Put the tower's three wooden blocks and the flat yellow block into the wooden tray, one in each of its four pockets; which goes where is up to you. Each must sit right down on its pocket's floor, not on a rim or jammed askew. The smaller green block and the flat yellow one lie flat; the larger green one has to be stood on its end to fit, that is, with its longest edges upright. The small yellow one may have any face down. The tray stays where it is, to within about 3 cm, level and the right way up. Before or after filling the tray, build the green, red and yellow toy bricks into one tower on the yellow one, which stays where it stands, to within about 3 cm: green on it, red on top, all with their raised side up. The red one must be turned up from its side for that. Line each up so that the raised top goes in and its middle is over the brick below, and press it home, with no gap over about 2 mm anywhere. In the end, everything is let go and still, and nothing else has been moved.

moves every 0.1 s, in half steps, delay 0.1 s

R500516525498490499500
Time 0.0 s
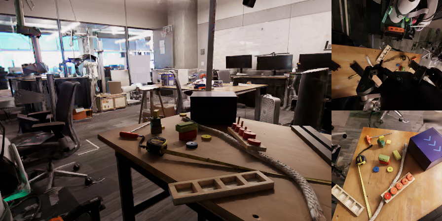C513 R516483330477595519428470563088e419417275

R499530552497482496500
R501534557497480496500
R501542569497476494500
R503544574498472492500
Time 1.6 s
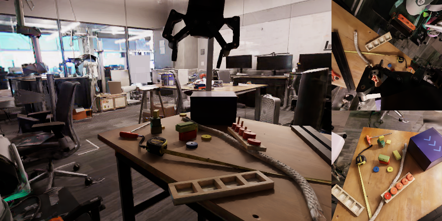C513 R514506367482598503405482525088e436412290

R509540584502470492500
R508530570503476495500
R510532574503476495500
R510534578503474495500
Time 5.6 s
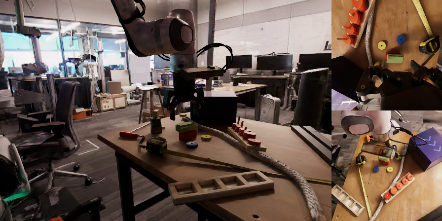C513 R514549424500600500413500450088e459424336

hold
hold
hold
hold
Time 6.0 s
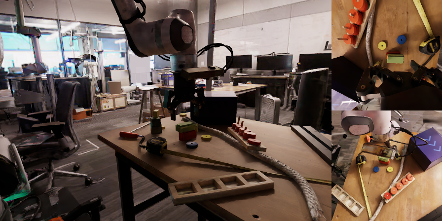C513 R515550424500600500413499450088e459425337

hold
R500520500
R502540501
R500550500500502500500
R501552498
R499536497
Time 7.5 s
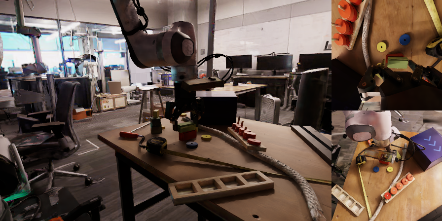C513 R515558425500600499413500451078e461427340

R497496496
R497498496
R497500496500500500460
R497500496500500500460
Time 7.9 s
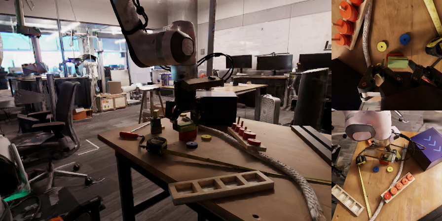C513 R515557425500600500413500451075e461427340

R497502496500500500460
R497500496500500500460
R497502496500500500460
R499502497500500500460
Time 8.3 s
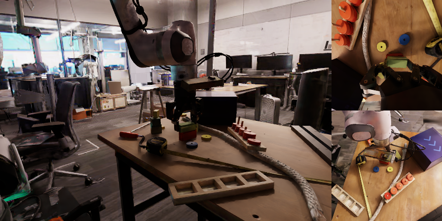C513 R515557424500600500413500451064e461427339

R498502499500500500460
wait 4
R501478503500502500490
R501454503500506500490
R505448521500522500490
R509450534500536500490
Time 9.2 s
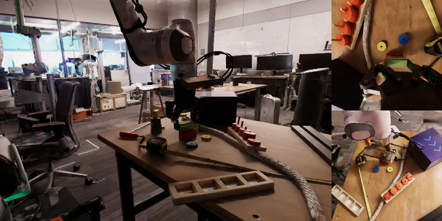C513 R515554425500600501411501454064e460426339

R515466549497546501490
R519482558496550503490
R524496565494552503490
R528508570494554503490
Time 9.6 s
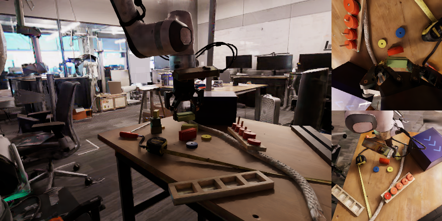C513 R515549432501600502403502477064e459427340

R530514575495554504490
R529514577495554504490
R522512560495538504490
R520512556495534504490
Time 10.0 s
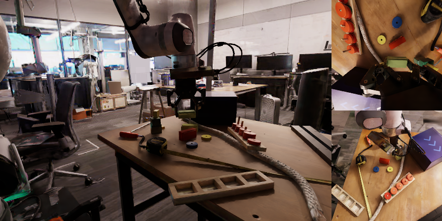C513 R518550440502600502400502503064e460432346

R518512551495532504490
R517512548495532504490
R515512540495524504490
R513518530495518504490
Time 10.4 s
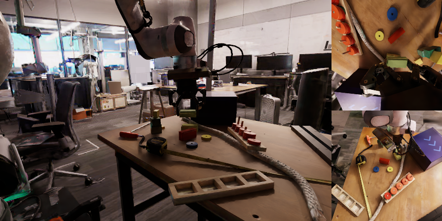C513 R520550446502600501402501518064e461435351

R511522522495514504490
R508524518495512504490
R508524515495510504490
R505524516496508503490
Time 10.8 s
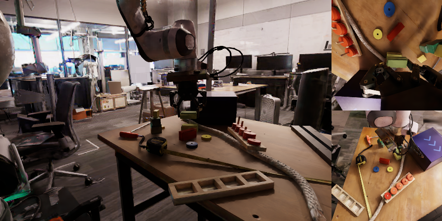C513 R520553447502600501403501523064e462438353

R506522514498508504490
R506516514498506504490
R507510513
R507508513
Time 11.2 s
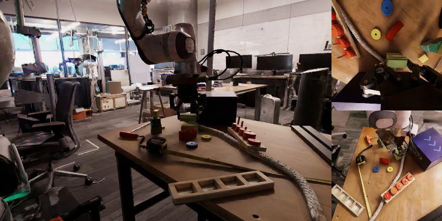C513 R520555448501600500403501526064e462439354

R507506513
R507506513
R506506510
R502506505
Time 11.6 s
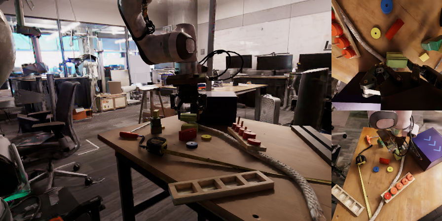C513 R521555449501600501404501527064e462440355

hold
hold
hold
R499496497
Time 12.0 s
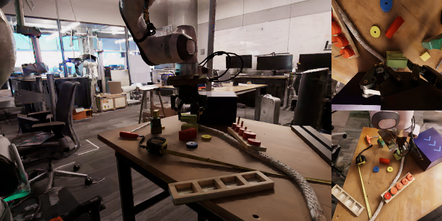C513 R521556450500600500404500528064e463442356

R500496496
R499498497
hold
hold
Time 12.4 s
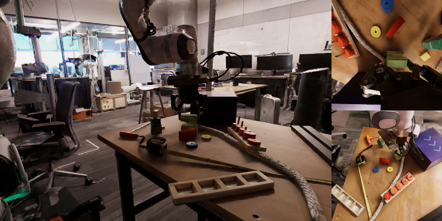C513 R521556450500600500404500527064e463442356

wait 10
R501502494
R504506488
R503510486
R501510485
R502508488
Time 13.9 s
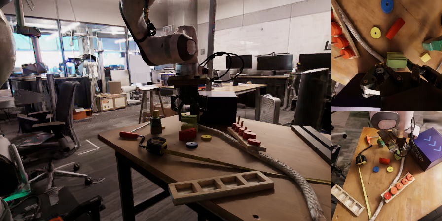C513 R521557448500600499404500527064e463442356

R502506492
R504506497
R504504500
R505504503
